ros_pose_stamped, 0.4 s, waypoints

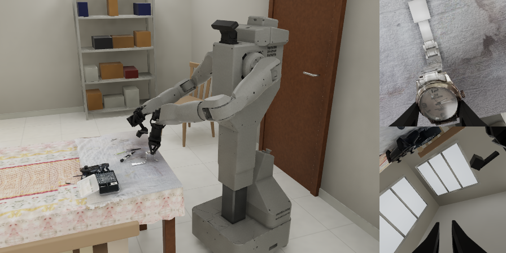R 534 -339 159, 65 76 -1, -64 55 53, 13. L 535 -103 67, 18 -11 -98, -51 -86 0, 40. Base. Camera 1410 1511 879, -54 -77 -34, -82 57 0
right_pose: {position: {x: 0.5338, y: -0.3394, z: 0.1586}, orientation: {x: -0.108, y: 0.702, z: 0.462, w: 0.531}}
right_gripper: {position: 0.0131}
left_pose: {position: {x: 0.5353, y: -0.1032, z: 0.0672}, orientation: {x: 0.958, y: -0.265, z: 0.103, w: 0.029}}
left_gripper: {position: 0.0397}
base: {forward: 0.0000, left: 0.0000, turn_left: 0.000}

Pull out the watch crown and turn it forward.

right_pose: {position: {x: 0.5917, y: -0.2285, z: 0.1507}, orientation: {x: -0.272, y: 0.662, z: 0.333, w: 0.614}}
right_gripper: {position: 0.0129}
left_pose: {position: {x: 0.6269, y: -0.0726, z: 0.1319}, orientation: {x: 0.906, y: -0.378, z: 0.180, w: 0.059}}
left_gripper: {position: 0.0000}
